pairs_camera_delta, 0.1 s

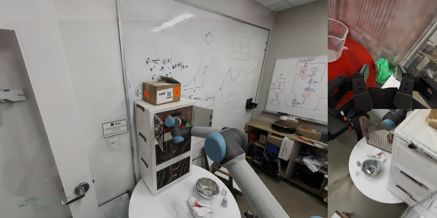R 188 123 1189, 51 10 85, 84 -27 -48, 52. Camera 1107, -1 -95 -31

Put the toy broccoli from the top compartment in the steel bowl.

position x=+5 y=+2 z=+9 rotation rx=+0.1 ry=+0.0 rz=+0.1 grip=-11
